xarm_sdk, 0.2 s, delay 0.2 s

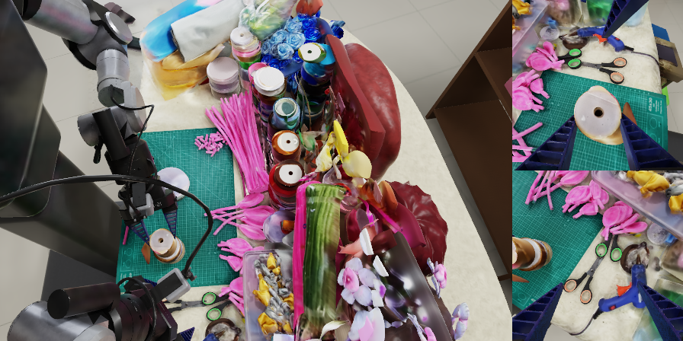R 267 -295 123, 34 24 -91, 58 -82 0, 100. L 222 -141 93, 20 -74 -64, -97 -26 0, 52. Camera 435 -368 886, 2 44 -90, 100 -7 -2
right.set_servo_cartesian([267.2, -295.1, 123.0, 179.9, -24.7, 35.2])
right.set_gripper_position(819)
left.set_servo_cartesian([222.3, -141.4, 92.8, -179.9, -49.9, -75.0])
left.set_gripper_position(431)

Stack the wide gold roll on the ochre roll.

right.set_servo_cartesian([267.1, -295.2, 122.9, 180.0, -24.7, 35.3])
right.set_gripper_position(826)
left.set_servo_cartesian([221.5, -141.7, 83.1, -179.7, -50.1, -75.2])
left.set_gripper_position(105)
